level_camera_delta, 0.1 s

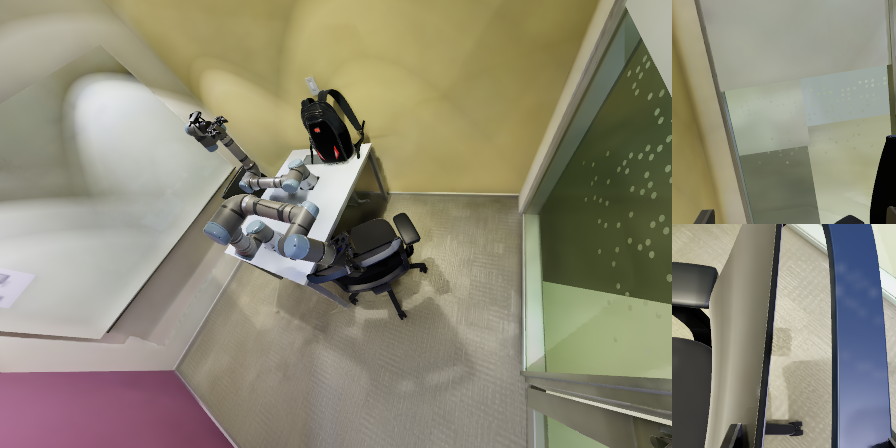R -218 715 340, 40 91 13, 32 0 -95, 70. L -846 294 1128, 93 14 -35, -37 16 -92, 87. Camera 978, -34 74 58, 91 42 0

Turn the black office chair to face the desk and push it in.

R510499523500495500499 L500500500500500500500
